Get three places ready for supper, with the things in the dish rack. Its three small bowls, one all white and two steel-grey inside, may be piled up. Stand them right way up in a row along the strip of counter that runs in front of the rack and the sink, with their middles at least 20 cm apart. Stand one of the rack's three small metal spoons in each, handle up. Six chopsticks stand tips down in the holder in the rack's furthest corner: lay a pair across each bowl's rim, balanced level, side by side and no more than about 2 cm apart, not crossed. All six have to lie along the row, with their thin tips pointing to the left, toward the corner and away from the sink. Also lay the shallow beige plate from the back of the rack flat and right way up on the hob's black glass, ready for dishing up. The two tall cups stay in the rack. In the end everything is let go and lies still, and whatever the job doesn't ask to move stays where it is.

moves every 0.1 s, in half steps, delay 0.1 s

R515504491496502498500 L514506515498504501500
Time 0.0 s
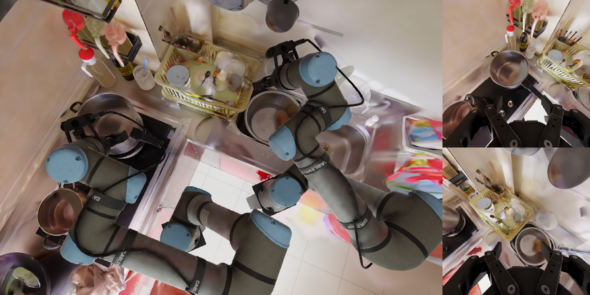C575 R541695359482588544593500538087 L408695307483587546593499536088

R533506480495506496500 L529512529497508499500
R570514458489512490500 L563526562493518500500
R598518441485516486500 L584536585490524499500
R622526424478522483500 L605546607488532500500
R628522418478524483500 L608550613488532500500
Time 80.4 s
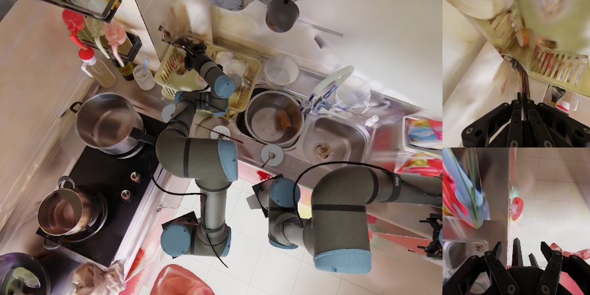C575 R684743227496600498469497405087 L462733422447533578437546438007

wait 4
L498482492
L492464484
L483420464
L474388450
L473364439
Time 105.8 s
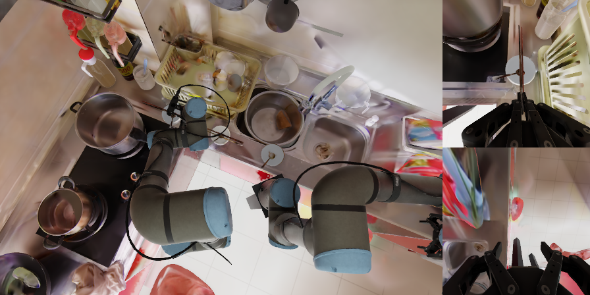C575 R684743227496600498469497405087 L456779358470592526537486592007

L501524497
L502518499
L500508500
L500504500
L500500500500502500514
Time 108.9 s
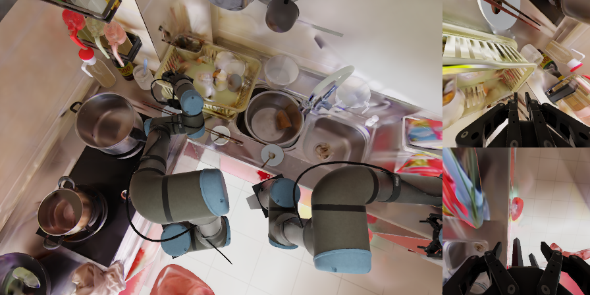C575 R684743227496600498469497405087 L448738400460554574410461480020

L504474565555450453500
L507474561555450453500
L511472557555452453500
L513472556556452454500
L513472548555454455500
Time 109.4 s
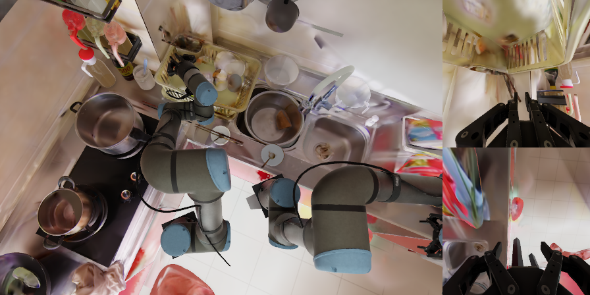C575 R684743227496600498469497405087 L449731414447537576422513439020

L511476542551456457500
L510482529537470468500
L508490521527480479500
L503498510511492491500
L503500505505496497500
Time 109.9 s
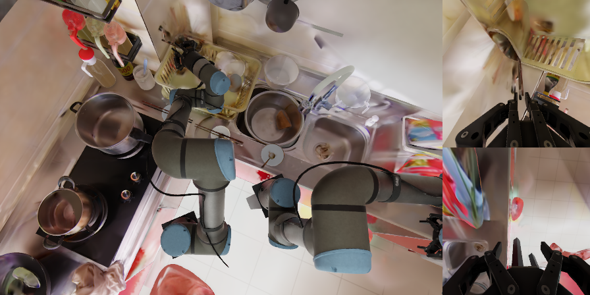C575 R684743227496600498469497405087 L451727420437529572444548432020

hold
hold
hold
hold
L490508511499500498500
L480512521496500498500
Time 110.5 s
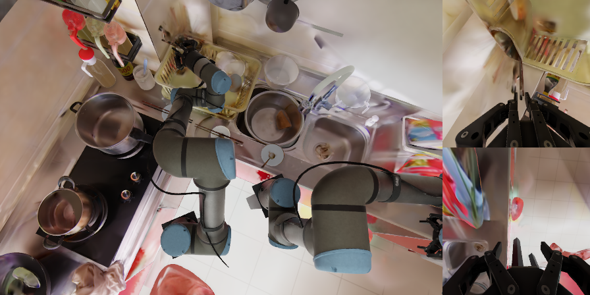C575 R684743227496600498469497405087 L451727420437529572444548432020

L474514530
L475514529496502498500
L476514526
L478512522
L488508514
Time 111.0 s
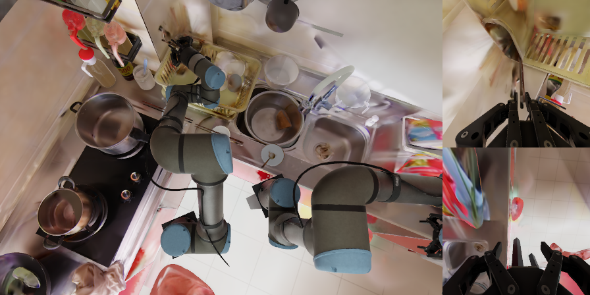C575 R684743227496600498469497405087 L446730427438531572444547432020

L494504506
L498502501500500500480
L500500500500500500480
L500500500500500500480
L500500500500500500493
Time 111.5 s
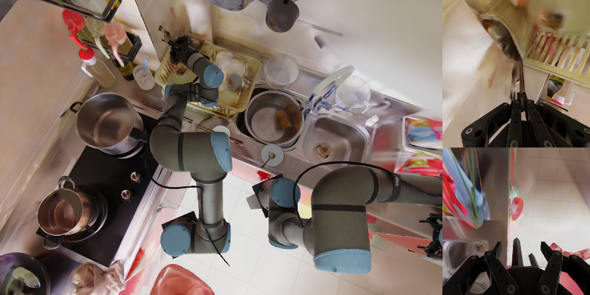C575 R684743227496600498469497405087 L445731427438531572444547432007

L500500500500500500493
L500500500500500500493
L496484493
L492466486
L482424466
L477396453
L473374444
L473372444
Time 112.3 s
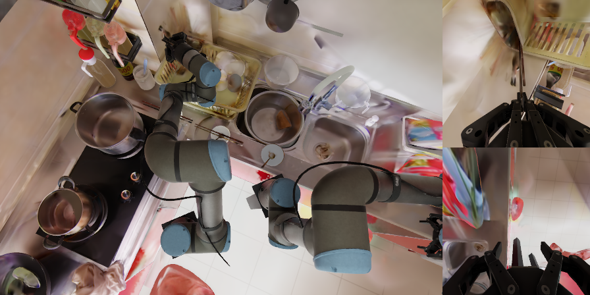C575 R684743227496600498469497405087 L441714420438532572444547431007

L496394447490506503493
L517418450483512506493
L564444447465526512493
L593450441454534516493
L624462427442544521493
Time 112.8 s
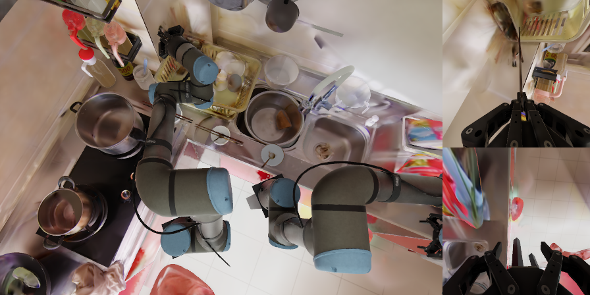C575 R684743227496600498469497405087 L449696408446542573433530432007

L628470418438548521493
L632492409439552523493
L628510406442554523493
L621538406449556524493
L614552403451556523493
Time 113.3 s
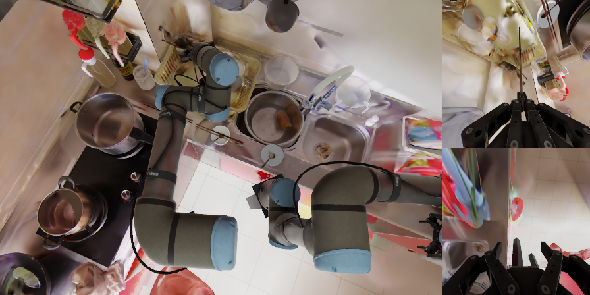C575 R684743227496600498469497405087 L478696388464567565408488462007

L605574404454556521493
L599582405457556521493
L593590406459558520493
L593590406457560521493
L593590406457562521493
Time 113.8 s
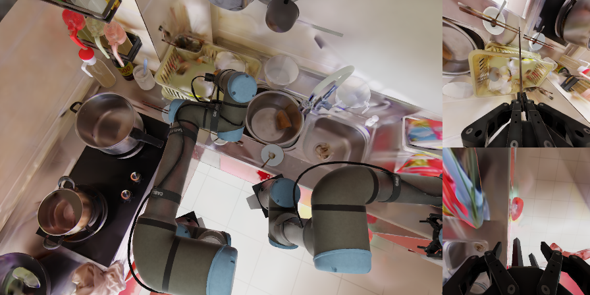C575 R684743227496600498469497405087 L501715367478583551407467514007

L593590406457562521493
L592590405457560521493
L592592405457560521493
L593594406457560521493
L591592407459558520493
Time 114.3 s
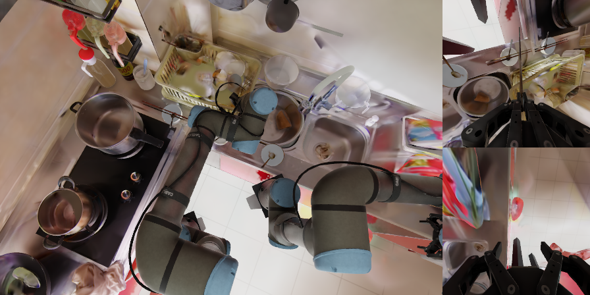C575 R684743227496600498469497405087 L522736346482594529433467566007

L595590410461556521493
L596588412466556521493
L603584415470556520493
L605582418473554521493
L612578423477554521493
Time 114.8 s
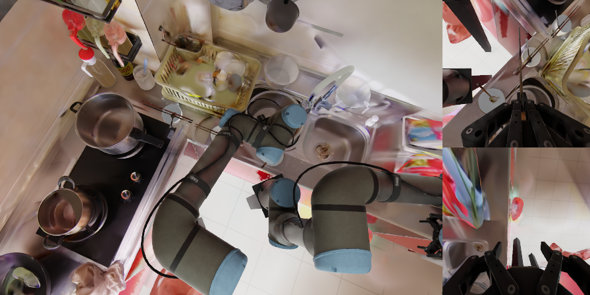C575 R684743227496600498469497405087 L545756325475596512474482595007

L613576425480554521493
L618572429483556522493
L620570432486556523493
L619566438489556521493
L614562441491552520493
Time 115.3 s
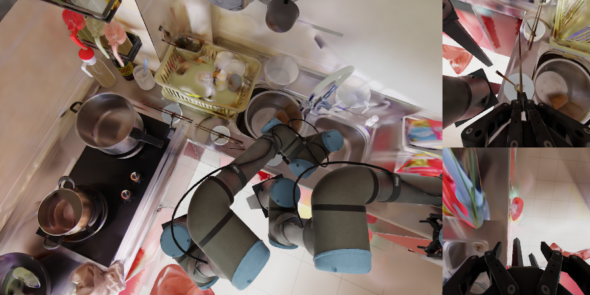C575 R684743227496600498469497405087 L572773309464592513520494598007

L585546458494538513493
L560532471495526510493
L525514487498512504493
L512506493499506503493
hold
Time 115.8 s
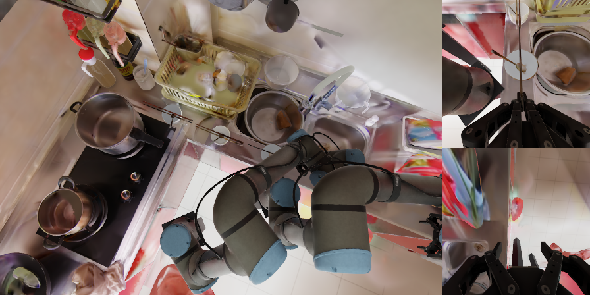C575 R684743227496600498469497405087 L585780303460590517539500592007

hold
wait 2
L497510499
L496522498
L496530498
L496532498
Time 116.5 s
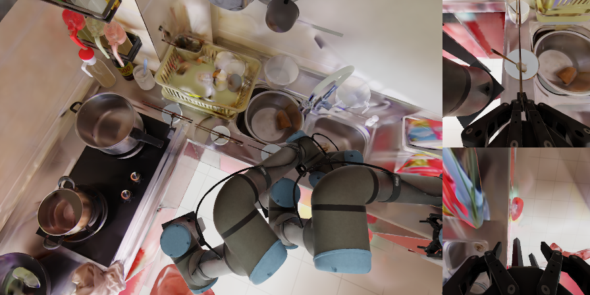C575 R684743227496600498469497405087 L584782303460590517539500592007

L497526499
L497520499
L500512500
L498506501
L500502500500500500514
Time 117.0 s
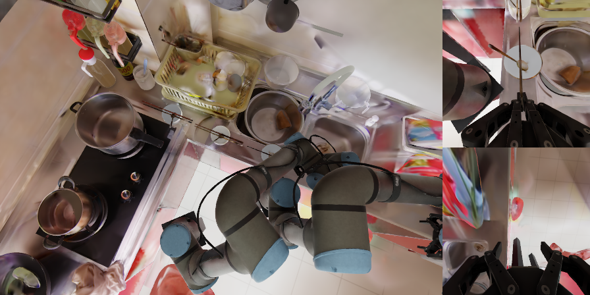C575 R684743227496600498469497405087 L584786303460590517539500592007

L500502500500500500506
L500502500500500500506
hold
hold
hold
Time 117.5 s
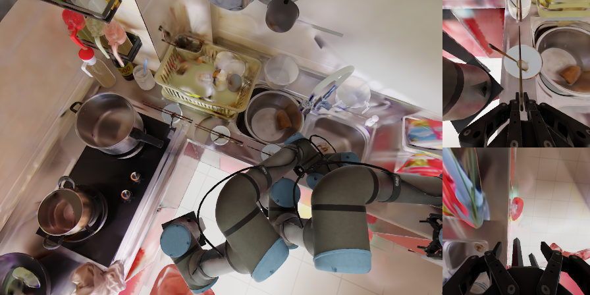C575 R684743227496600498469497405087 L584786303460590517539500592013

hold
L500484500
L500466500
L488454512503494493500
L477454523507488489500
L445450552517470474500
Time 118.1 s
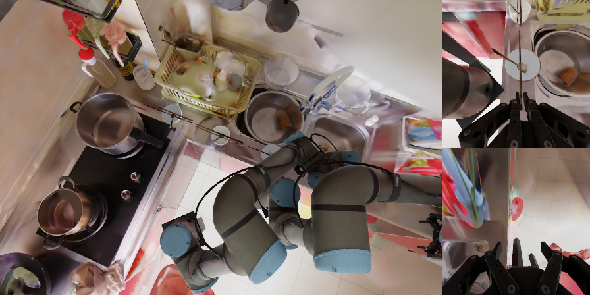C575 R684743227496600498469497405087 L582780304462591517536497593013

L425444569522460463500
L404434588528448453500
L402430589529446452500
L398430594531442451500
L398430594531442451500
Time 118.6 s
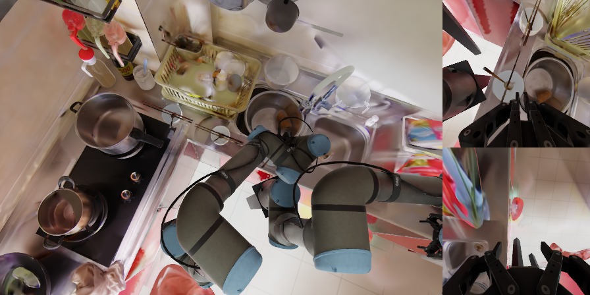C575 R684743227496600498469497405087 L562767323486595527493472596013

L395434596529444452500
L395436596529446455500
L394440599528446457500
L392444600528444457500
L391448601529444459500
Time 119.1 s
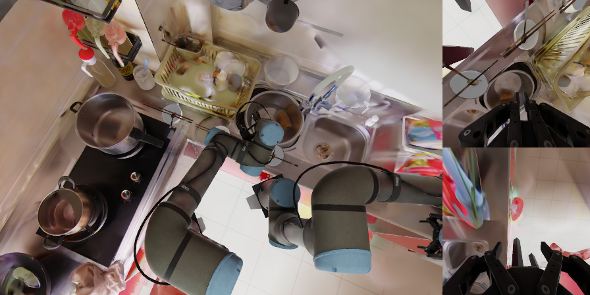C575 R684743227496600498469497405087 L537753345503588547442463573013

L391452601529444459500
L392454603529444459504
L390456604529444459500
L388460605528444462506
L387462603528444462500
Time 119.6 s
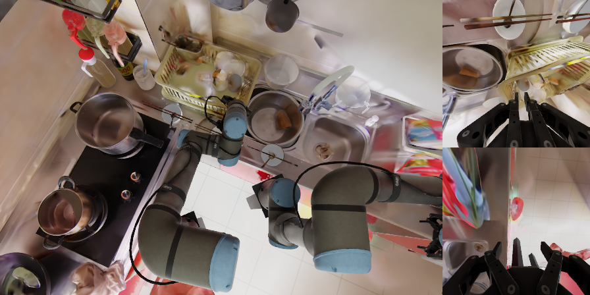C575 R684743227496600498469497405087 L512743369503574568408476531017

L386464601528446462500
L384466603530448461500
L382470602529452464500
L380472598532456464500
L376476596533458466500
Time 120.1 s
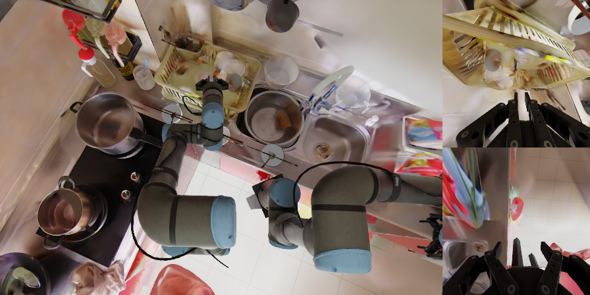C575 R684743227496600498469497405087 L485736392492556582401503488019

L375478594535460465500
L375482594536462467500
L373484591537464468500
L377488586534466470500
L383488580532468471500
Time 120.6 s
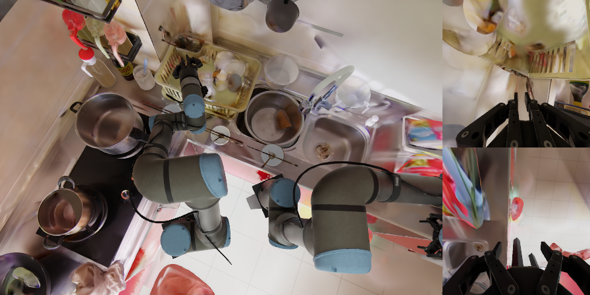C575 R684743227496600498469497405087 L456732413478535591413535465019

L412490560524476478500
L440494541518482487500
L474496518509492495500
L489498509
hold
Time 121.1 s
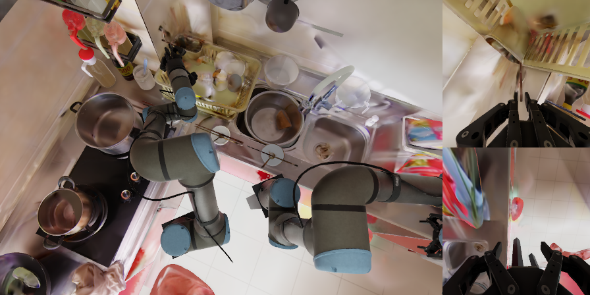C575 R684743227496600498469497405087 L443731422469526591422548460019

hold
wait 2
L493504516
L487508529497500502500
L483512538
L485512537
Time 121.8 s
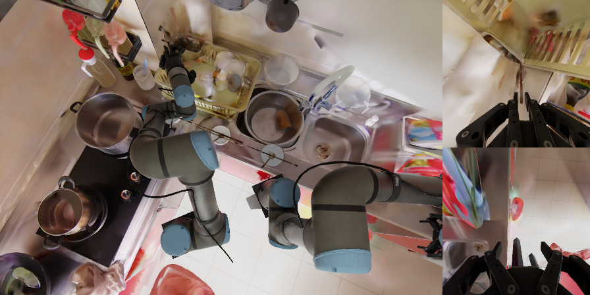C575 R684743227496600498469497405087 L442731426469527591422547459019

L487512533
L490510530
L494506518
L498504508
L500502500498500501481
